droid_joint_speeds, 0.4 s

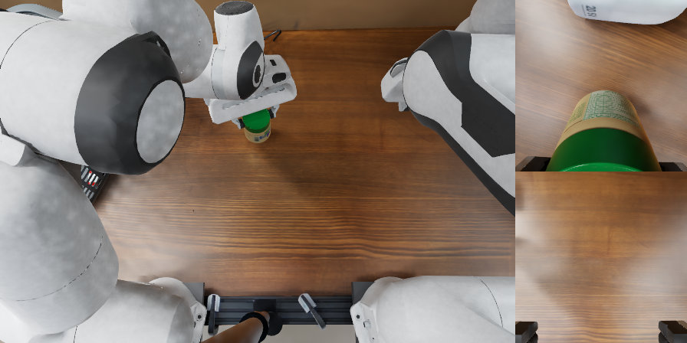R joints -1 -37 -1 -158 1 120 44, 335 -257 339, 0 2 -100, -2 -100 -2, 78. L joints -10 23 -12 -131 -12 139 14, 433 47 105, -30 -11 -95, 33 -94 1, 65. Camera 26 26 902, 32 2 -95, 0 -100 -2

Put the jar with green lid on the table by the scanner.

[0.00, 0.00, 0.00, 0.00, 0.00, 0.00, 0.00, 0.00, -0.01, 0.07, 0.01, 0.02, 0.01, 0.05, 0.00, 0.23]
